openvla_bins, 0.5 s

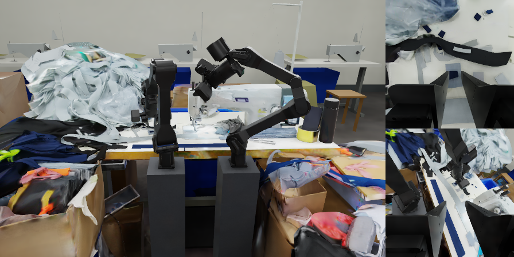R 17 -144 1071, -65 39 65, 35 -61 71, 34. L -203 -19 1351, -12 62 77, 98 -7 20, 22. Camera 525, 1 -93 -37

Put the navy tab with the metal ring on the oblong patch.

128 128 128 128 128 128 99 130 110 150 121 155 143 66
